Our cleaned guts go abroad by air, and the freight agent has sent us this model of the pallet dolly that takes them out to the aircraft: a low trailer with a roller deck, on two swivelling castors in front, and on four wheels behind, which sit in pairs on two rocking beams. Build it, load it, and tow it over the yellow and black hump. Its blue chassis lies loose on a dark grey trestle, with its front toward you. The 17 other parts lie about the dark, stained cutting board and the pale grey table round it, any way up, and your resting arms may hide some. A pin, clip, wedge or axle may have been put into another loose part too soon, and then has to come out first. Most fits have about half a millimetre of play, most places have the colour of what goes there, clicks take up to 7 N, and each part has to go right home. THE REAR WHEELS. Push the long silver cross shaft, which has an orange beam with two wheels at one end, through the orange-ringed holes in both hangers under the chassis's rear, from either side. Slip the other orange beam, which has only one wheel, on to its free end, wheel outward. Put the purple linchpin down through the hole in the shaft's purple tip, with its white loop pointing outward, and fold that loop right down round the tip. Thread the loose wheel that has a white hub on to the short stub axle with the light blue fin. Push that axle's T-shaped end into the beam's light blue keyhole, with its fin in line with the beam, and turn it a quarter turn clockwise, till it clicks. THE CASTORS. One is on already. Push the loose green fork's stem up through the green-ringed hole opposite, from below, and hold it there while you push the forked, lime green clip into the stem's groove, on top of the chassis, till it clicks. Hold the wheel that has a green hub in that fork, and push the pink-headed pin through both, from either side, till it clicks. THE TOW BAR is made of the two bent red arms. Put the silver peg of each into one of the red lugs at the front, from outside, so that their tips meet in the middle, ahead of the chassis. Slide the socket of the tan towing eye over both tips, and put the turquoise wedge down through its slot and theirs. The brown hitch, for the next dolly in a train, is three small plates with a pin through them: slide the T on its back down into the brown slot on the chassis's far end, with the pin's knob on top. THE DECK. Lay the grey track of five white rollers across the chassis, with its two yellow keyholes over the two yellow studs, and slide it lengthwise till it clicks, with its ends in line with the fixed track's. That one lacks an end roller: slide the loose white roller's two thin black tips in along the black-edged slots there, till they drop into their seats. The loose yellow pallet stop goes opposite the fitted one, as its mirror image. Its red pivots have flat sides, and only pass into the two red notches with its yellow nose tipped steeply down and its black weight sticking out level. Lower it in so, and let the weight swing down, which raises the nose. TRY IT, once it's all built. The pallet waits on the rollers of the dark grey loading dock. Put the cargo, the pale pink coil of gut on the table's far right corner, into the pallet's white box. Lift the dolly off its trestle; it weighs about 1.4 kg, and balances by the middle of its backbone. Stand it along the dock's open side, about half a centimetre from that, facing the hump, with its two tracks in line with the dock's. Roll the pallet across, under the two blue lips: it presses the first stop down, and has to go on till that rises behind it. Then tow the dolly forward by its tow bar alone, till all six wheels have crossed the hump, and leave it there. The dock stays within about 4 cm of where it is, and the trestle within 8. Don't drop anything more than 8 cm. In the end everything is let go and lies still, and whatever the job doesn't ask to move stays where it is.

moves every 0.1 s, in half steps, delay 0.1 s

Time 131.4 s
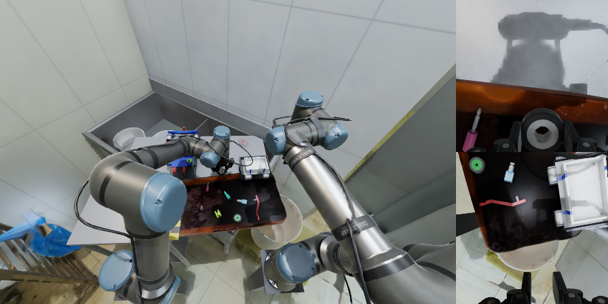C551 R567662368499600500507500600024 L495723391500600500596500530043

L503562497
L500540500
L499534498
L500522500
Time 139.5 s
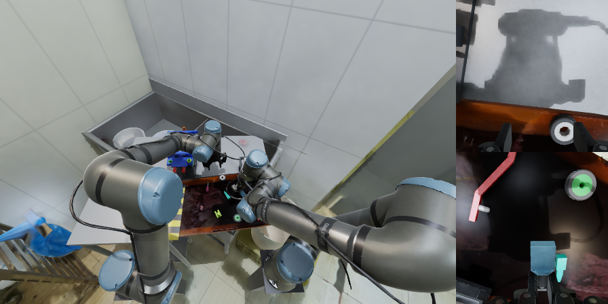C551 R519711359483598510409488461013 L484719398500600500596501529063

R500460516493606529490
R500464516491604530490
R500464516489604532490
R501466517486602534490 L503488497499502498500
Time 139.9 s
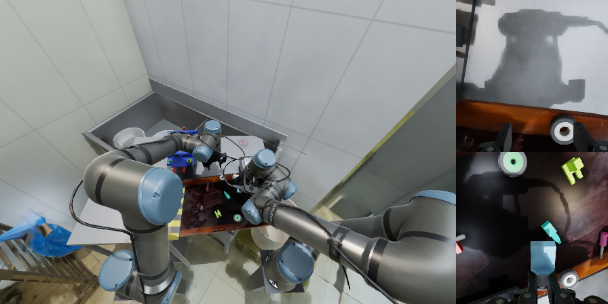C551 R519704363474595520408470526013 L484719398499600500596501529063

R501466517484602538490 L506474495499506498500
R501466517483600539490 L519440485491522492500
R501468517481600541490 L529414479485538484500
R499468518480598542490 L545384469475564469500
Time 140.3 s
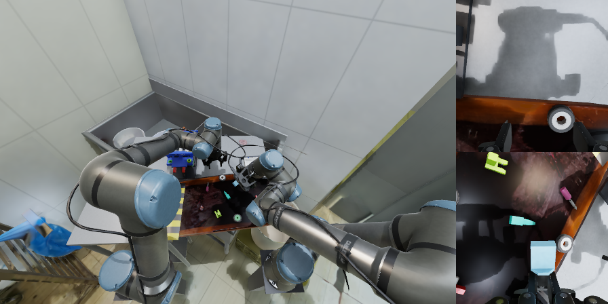C551 R518697366467590529453457577013 L487710395504600494598498517063

R499470518479596545490 L552372463471580457500
R498470520478594549490 L560368457473592444463
R499472521476594550490 L562374453477590436463
R498476520478582546490 L562396453486578434464
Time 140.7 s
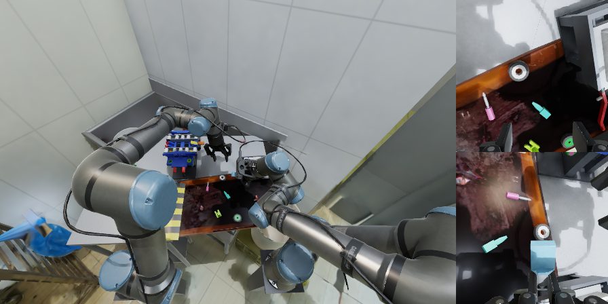C551 R518691370461583539519466592013 L497687388525592470588465468045

R499480518479572540490 L559412455490566436480
R498488517484548528490 L546448465496540457500
R497494515489532519490 L536472474497524474500
R496498508496512508490 L517496486498506491500
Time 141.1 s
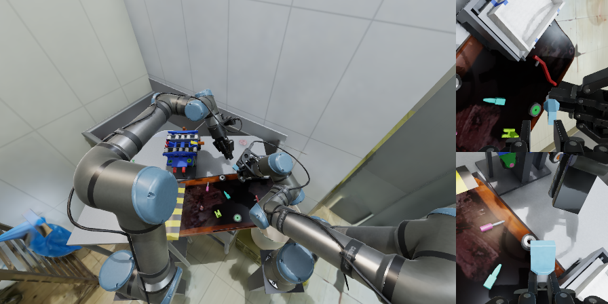C551 R517689372460580544554482582013 L506675381539581456561441447026

R500498503500506503490 L507498492
L500502500
hold
hold
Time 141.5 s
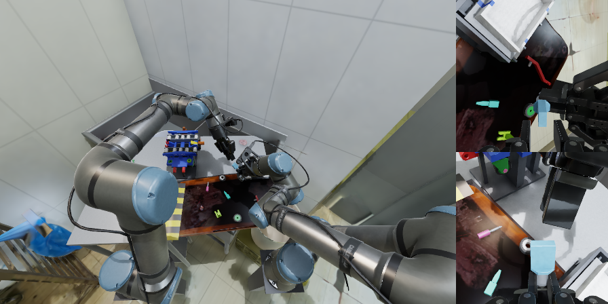C551 R517688373460579545558484580013 L507674380541579455558439446026

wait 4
L503508495
L510516490
L516526482500502500500
L520532477
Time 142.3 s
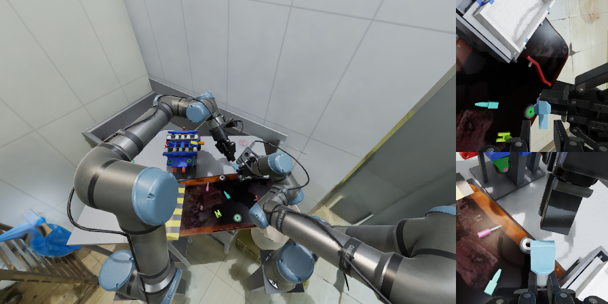C551 R517689373460580545558484580013 L508676379541579455558439446026

L518532478
L516528482
L511516488
L508510491
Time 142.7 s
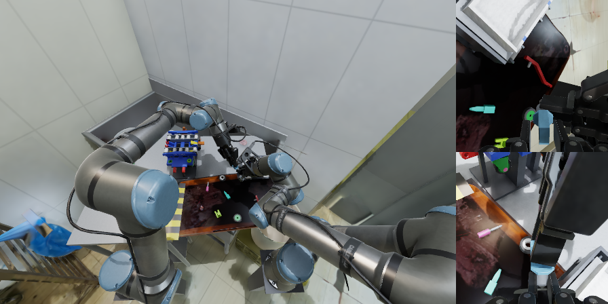C551 R517689373460580545558484580013 L512683375540579454558439446026

L503502497
L502500499
L500500500499500498474
L502500499499502498474
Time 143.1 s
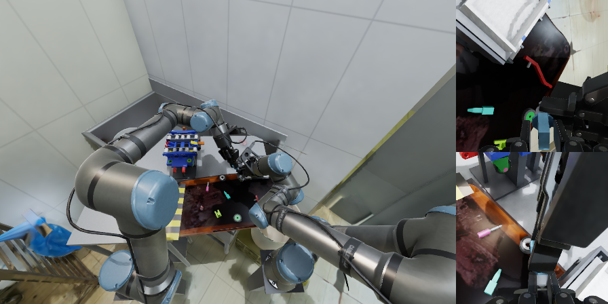C551 R517689373460580545558484580013 L512683375541579454558439446025

L500500500500502500476
L500500500500500500489
L500500500500500500490
L500500500500500500490
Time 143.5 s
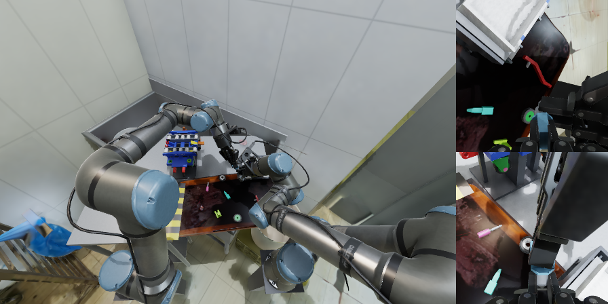C551 R517689373460580545558484580013 L512683375541579454558439446011

hold
hold
R500500500500500500520
R500500500500500500520
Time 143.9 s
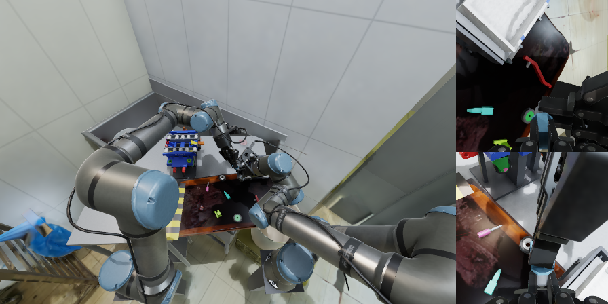C551 R517689373460580545558484580013 L512683375541579454557439446011

R500500500500500500520
R500500500500500500510
R503492495
R508482491
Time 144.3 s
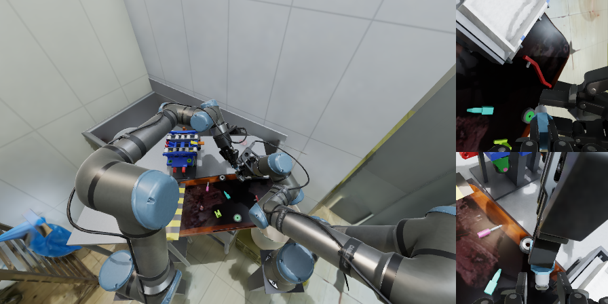C551 R517688373460580545558484580033 L512683375540579454558439446011

R516466482
R521454478
R521458478
R515466483
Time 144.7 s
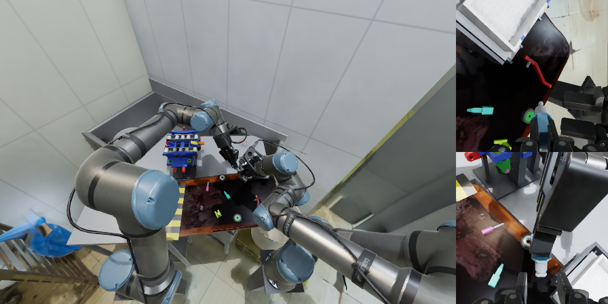C551 R520683370460580545558484580033 L512683375540579454558439446011

R507484492
R502490499
hold
hold
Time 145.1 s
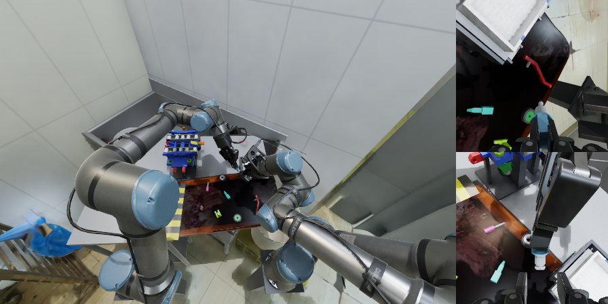C551 R522680368460580545558484580033 L512683375540579454558439446011

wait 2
L488494502
L478488505
L445474508506500501490
L422466511512500503490
R494504505494506502500 L386460512519500505490
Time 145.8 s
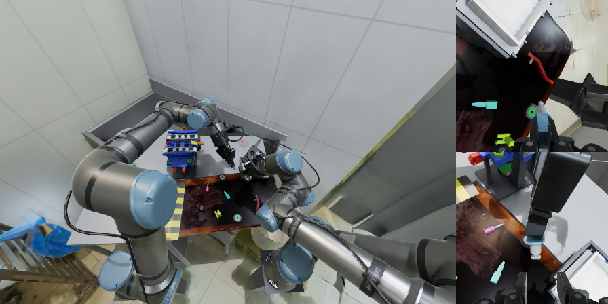C551 R522680368460580545558484580033 L504679376540581456558441444011

R489508509488512502500 L371464511523500507490
R475528520471530503500 L358466511527500512490
R466544528461542503500 L357470510528500513490
R451570542447564501500 L355474508528500516490
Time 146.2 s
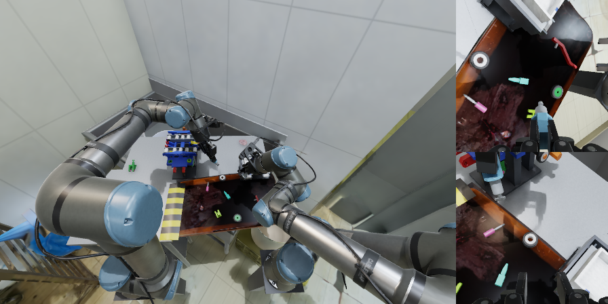C551 R518684372465585539570496571033 L479673378534589470561454436011

R445584547443574499500 L354476507527498517490
R440598553443584492534 L356480506523498520490
R442602552444586488534 L356482506523498520490
R443608551453584484533 L354488504522498524490
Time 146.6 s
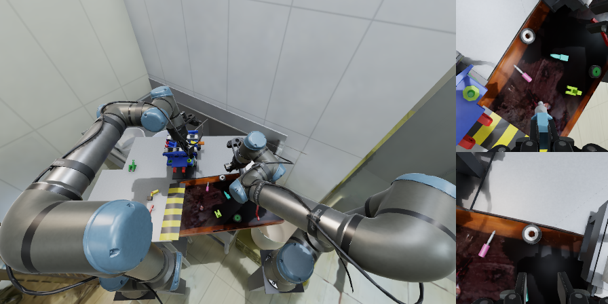C551 R509698380480596522593511534041 L456670379525595483566470431011

R445610549458580483520 L353490505520498525490
R453600540471562483508 L353496505517496525490
R462588533479546486500 L353498505514496524490
R478562518490524490500 L369508503512496521490
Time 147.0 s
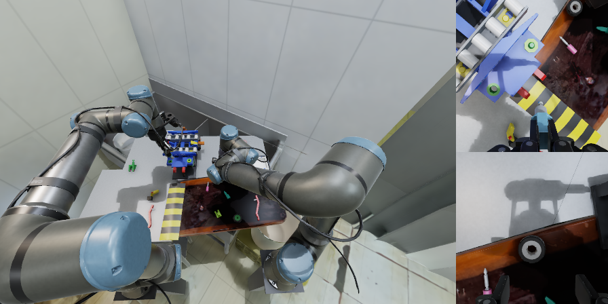C551 R499716388497600503599504486067 L429668380510599495570489430011

R486544511493512495500 L386512502508498519490
R495518504 L423516500506498511490
R498508501 L450514502502500506490
L480510501
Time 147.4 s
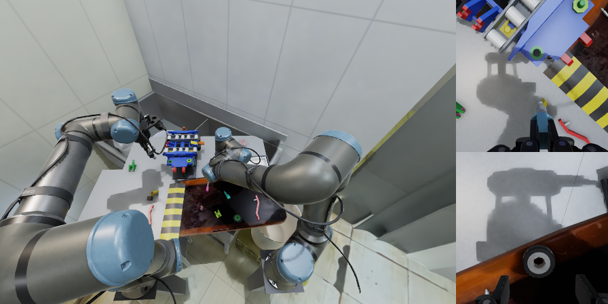C551 R497724391500600499597500478067 L410671381500600500572500431011

L492504499
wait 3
R500512500
R497524500503500500500
R497544500
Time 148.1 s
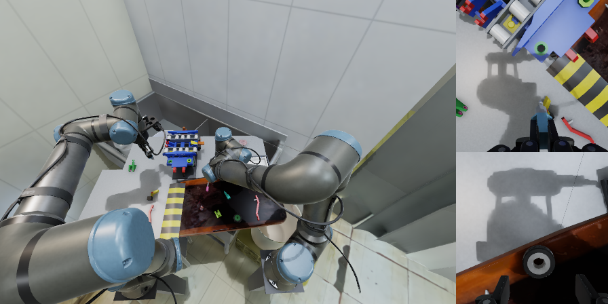C551 R496725391499600500597500477067 L409671381500600500572500430011

R497556500
R499556498
R499548498
R502530499
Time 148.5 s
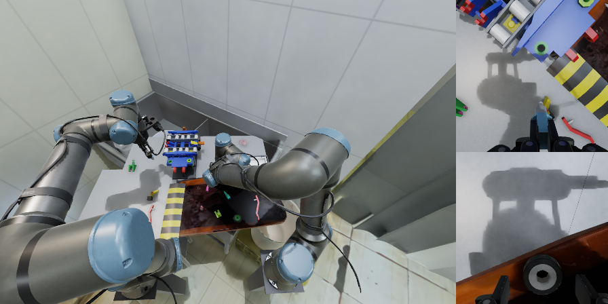C551 R496733391499600501597501477067 L409671381500600500572500430011

R502520499
R502508499
R502506499
R502504499502500499460
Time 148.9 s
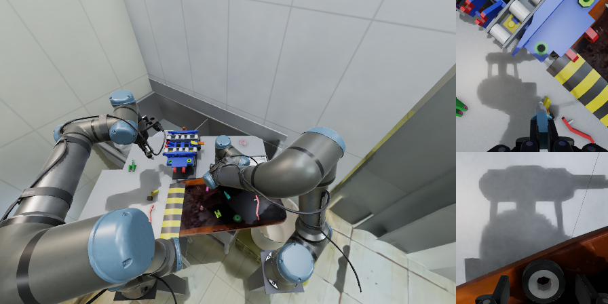C551 R496736391499600501597501477067 L409671381500600500572500430011

R502504499502500499460
R502504499500500500460
R500502500500498500460
R500502500500498500460
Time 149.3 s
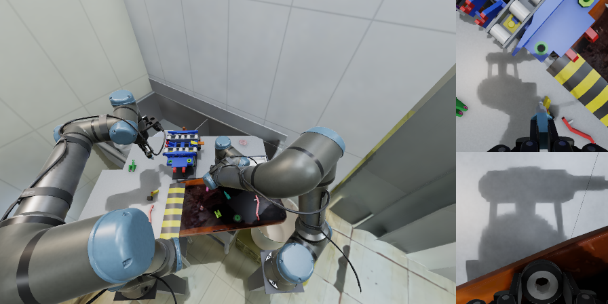C551 R496736391500600501597501477043 L409671381500600500572500430011

R500502500500500500460
R500502500500500500460
R500492500
R500482500
R500456500
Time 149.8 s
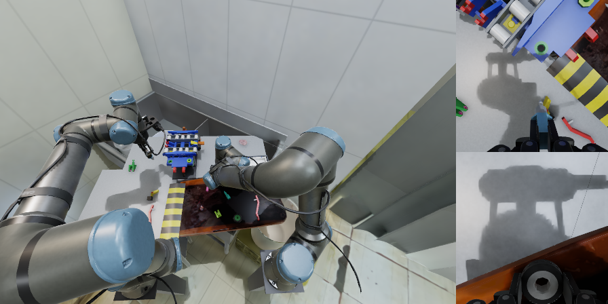C551 R496736390500600501598500478043 L409671381500600500572500430011

R498438501
R498442501
R498460501
R498480501
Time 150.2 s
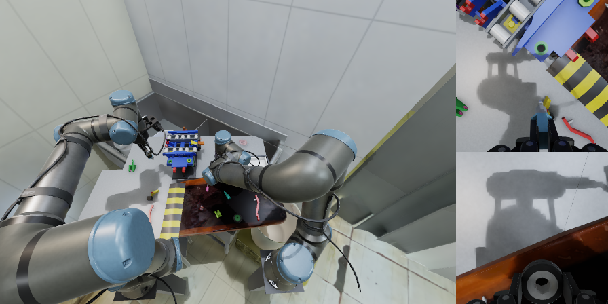C551 R496727390500600501598500478043 L409671381500600500572500430011

R498490501
hold
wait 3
L508498494496502495490
L514498486491506492490
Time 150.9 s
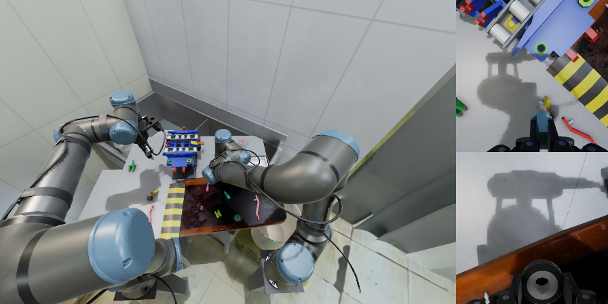C551 R496726391500600501598501478043 L409671381500600500572500430011

L529506472477516475490
L537518463466524461490
L548534451457530434490
L554544446456530420490
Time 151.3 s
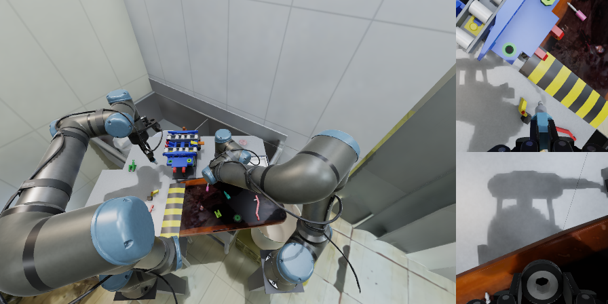C551 R496725391500600501598501478043 L414673375517597483561476425011

L557554444463522406490
L557556446471514403490
L559562445483498399490
L561564446489488396490
